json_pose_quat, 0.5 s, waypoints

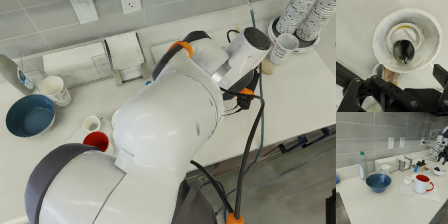R 467 -386 118, 13 16 -98, -76 65 1, 84. Camera 134 -143 846, 40 -13 -91, -30 -95 0
{"arm": {"position": [0.467, -0.386, 0.118], "rotation": [0.093, -0.415, 0.904, 0.046], "gripper": 0.084}}

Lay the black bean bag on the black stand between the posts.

{"arm": {"position": [0.471, -0.377, 0.053], "rotation": [0.093, -0.447, 0.888, 0.051], "gripper": 0.074}}
